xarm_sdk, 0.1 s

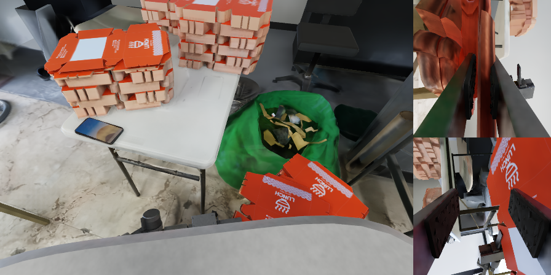R 177 -397 -123, 91 34 -22, -22 -3 -97, 44. L 275 -155 -224, 5 -100 -1, -1 -1 100, 9. Base. Head -6 50. Camera 60 -9 564, 63 -7 -77, -11 -99 0
right.set_servo_cartesian([177.2, -396.6, -123.2, -102.6, 2.8, -70.2])
right.set_gripper_position(402)
left.set_servo_cartesian([275.1, -154.8, -224.1, 90.6, -0.5, 2.6])
left.set_gripper_position(86)
base.move(0.0, 0.0, 0.0)
head.move(-6.0, 50.0)

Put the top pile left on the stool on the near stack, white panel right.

right.set_servo_cartesian([132.9, -362.7, -123.9, -101.1, 3.5, -71.0])
right.set_gripper_position(387)
left.set_servo_cartesian([271.8, -154.7, -224.3, 90.5, -0.4, 2.4])
left.set_gripper_position(0)
